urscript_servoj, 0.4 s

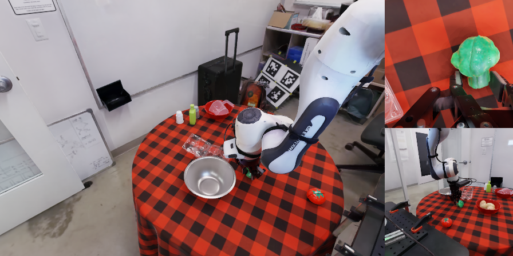R joints 0 47 -2 -116 -35 160 -56, 548 -23 19, -1 -21 -98, -100 5 0, 41. Camera 305 489 699, 58 -52 -63, -68 -73 -4
servoj([-0.0002, 0.8147, -0.0388, -2.0296, -0.6100, 2.7879, -0.9716])
rq_move(137)

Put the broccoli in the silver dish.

servoj([-0.0067, 0.8130, -0.0327, -2.0285, -0.6056, 2.7823, -0.9779])
rq_move(136)
